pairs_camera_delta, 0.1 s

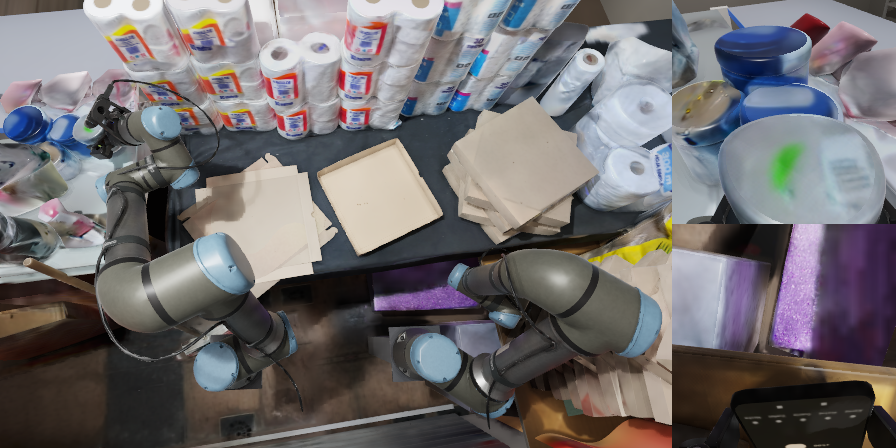R 581 222 1317, 11 25 96, -27 -92 27, 82. L -644 -240 992, -85 -5 53, 24 -92 29, 78. Camera 1205, 3 -29 -96

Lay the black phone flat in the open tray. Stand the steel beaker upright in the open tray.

R: position x=-1 y=-2 z=-3 rotation rx=+0.1 ry=-0.8 rz=+1.0 grip=-41 | L: rotation rx=+0.0 ry=+0.1 rz=-0.1 grip=-40
